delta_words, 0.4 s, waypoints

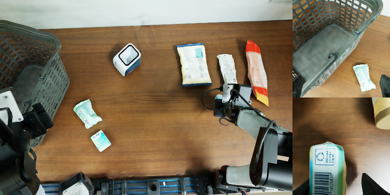R 322 896 309, 1 89 45, 100 0 -2, 48. L -317 544 170, -32 62 71, 91 0 41, 89. Camera 919, 0 93 36, 100 0 0

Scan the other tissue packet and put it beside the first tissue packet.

R left 7 up 69 near 11 tipaway 0 close 1 L right 0 open 1
